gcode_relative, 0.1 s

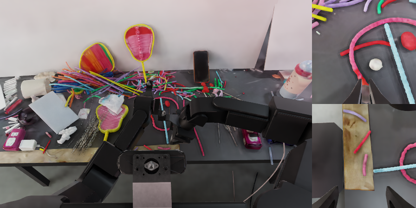R 357 -61 118, 2 46 -89, 100 -5 0, 59. L 546 30 52, 57 -7 -82, -16 -99 -2, 9. Camera -21 -14 745, 65 2 -76, -1 -100 -3

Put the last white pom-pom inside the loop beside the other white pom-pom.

T1 G91 G1 X0.0 Y0.0 Z0.0 A0.0 B0.0 C0.0 S60.1
T2 G91 G1 X1.5 Y-3.2 Z-8.3 A0.4 B-0.2 C-0.3 S0.0
